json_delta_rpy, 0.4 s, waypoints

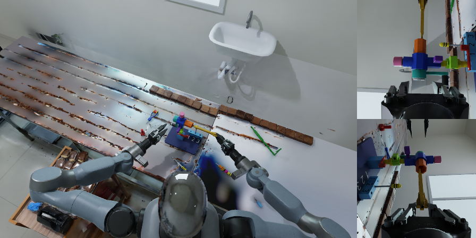R 486 -177 193, 78 62 -2, 5 -4 100, 24. L 518 109 193, 76 -64 2, 0 -3 -100, 49. Camera -125 12 1229, 56 2 -83, 7 -100 2

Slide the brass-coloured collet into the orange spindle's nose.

{"right": {"position": {"x": 5.4, "y": 19.8, "z": 3.2}, "rotation": {"roll": 0.6, "pitch": -0.3, "yaw": 0.7}, "grip": 0.10}, "left": {"position": {"x": 0.2, "y": 0.0, "z": -0.1}, "grip": 0.48}}
